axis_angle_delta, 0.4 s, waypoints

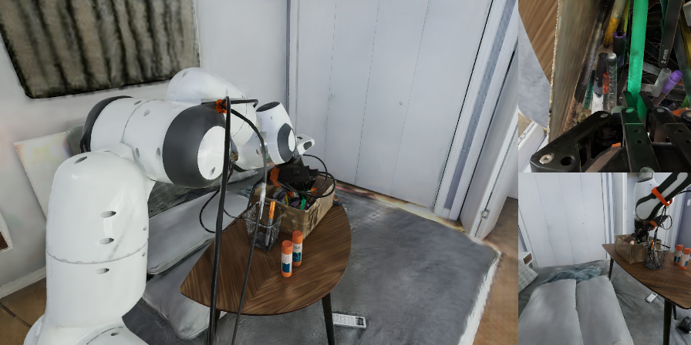R 700 33 78, 31 -21 -93, -25 92 -29, 10. Camera -55 -319 603, 72 51 -47, 57 -82 -2

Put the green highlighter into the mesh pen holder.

position: 1.8 0.4 1.4; rotation: 0.11 -0.45 -0.89 1.8; gripper: 0.0
